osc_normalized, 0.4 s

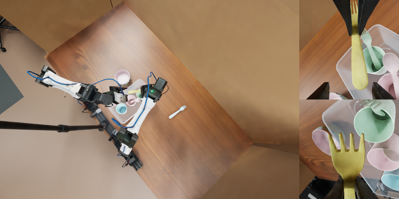R 337 -25 214, -8 56 -82, -51 -73 -45, 12. L 249 29 244, 82 -18 -55, -49 -71 -50, 44. Camera 204 -263 1168, 14 17 -98, 77 -64 0

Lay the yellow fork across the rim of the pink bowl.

[-0.003, 0.002, 0.004, -0.001, -0.004, 0.004, 1.00, 0.000, 0.000, 0.000, 0.000, 0.000, 0.000, 0.07]
